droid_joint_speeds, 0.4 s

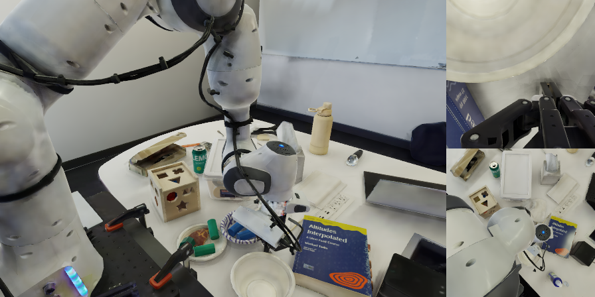R joints -13 50 -2 -125 31 174 -46, 458 -152 14, -1 4 -100, 0 100 4, 5. Camera -21 -459 622, 63 64 -44, 70 -71 -2

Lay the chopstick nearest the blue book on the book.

[0.10, -0.27, -0.08, -0.19, 0.00, -0.09, 0.04, 1.00]
